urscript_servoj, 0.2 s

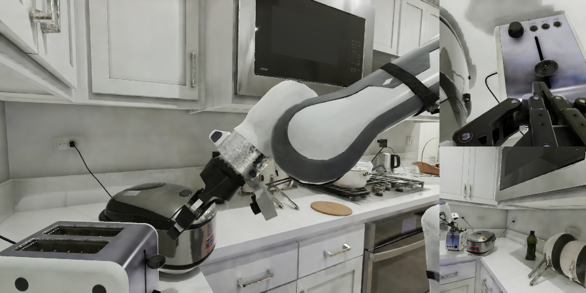R joints 27 -27 25 -151 34 164 -18, 347 407 198, 41 49 -77, -68 73 11, 0. Camera -15 572 392, 80 -59 -8, -59 -81 1
servoj([0.4746, -0.4703, 0.4413, -2.6330, 0.5961, 2.8606, -0.3058])
rq_move(255)

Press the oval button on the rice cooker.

servoj([0.2510, -0.4976, 0.4447, -2.4471, 0.3929, 2.5408, -0.2800])
